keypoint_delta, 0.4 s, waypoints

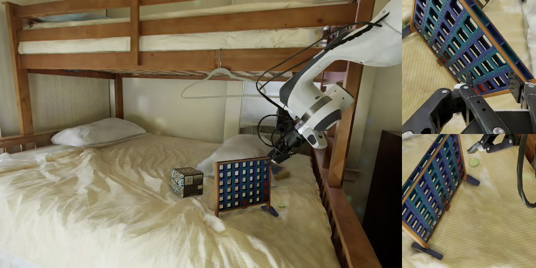R 283 259 838, -44 78 43, 29 -33 90, 47. Camera 609, 1 20 98, 100 -4 0

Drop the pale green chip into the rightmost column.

R562520516525514482456498467
